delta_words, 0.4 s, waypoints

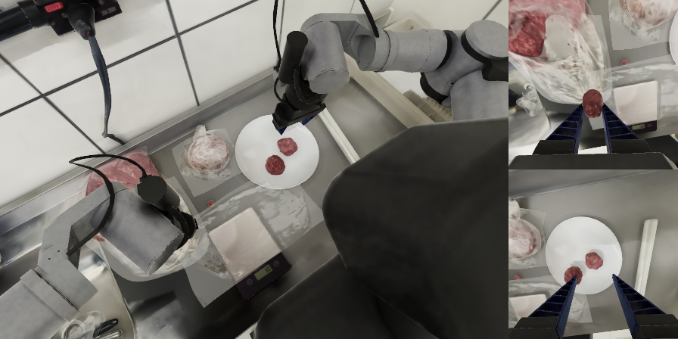R 106 623 419, -9 98 18, 89 0 45, 68. L -177 637 129, -7 98 19, 93 0 38, 34. Camera 750, 0 91 42, 100 0 0

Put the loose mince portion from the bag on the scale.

R right 0 tipaway 0 open 1 L right 135 down 12 away 2 ccw 1 close 2
